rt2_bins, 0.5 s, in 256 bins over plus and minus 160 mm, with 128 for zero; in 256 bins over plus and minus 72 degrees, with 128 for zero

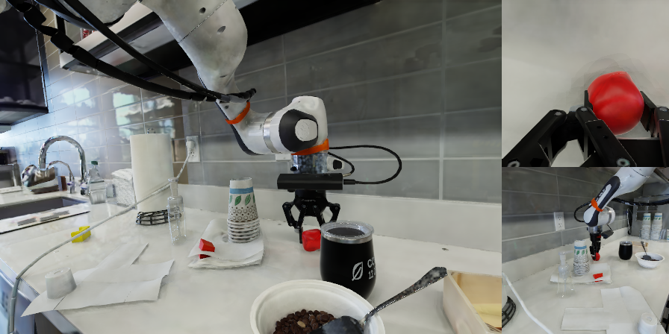R 650 8 22, 0 0 -100, -42 91 0, 42. Camera 130 -317 268, 70 71 -9, 71 -71 -6

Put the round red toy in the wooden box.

0 128 125 159 128 128 130 247
